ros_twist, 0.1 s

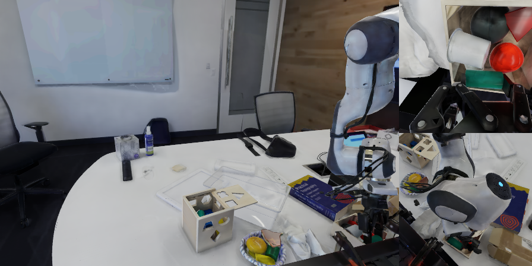R 263 -149 59, -35 12 -93, 11 -98 -17, 61. Camera -147 609 661, 90 -28 -35, -29 -96 3

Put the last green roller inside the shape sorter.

twist: {linear: {x: 0.006, y: -0.003, z: 0.107}, angular: {x: 0.00, y: 0.00, z: 0.00}}
gripper: {position: 0.021}
